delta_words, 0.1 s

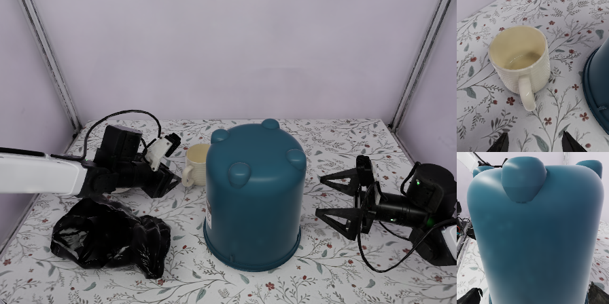R 191 475 423, -95 4 31, 32 2 95, 94. L -154 543 558, 49 62 62, 72 10 -68, 47. Camera 651, -1 64 77, 100 1 0

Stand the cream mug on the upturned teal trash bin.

R right 0 L right 1 down 4 away 9 tipnear 2 ccw 8 tipright 4 close 1
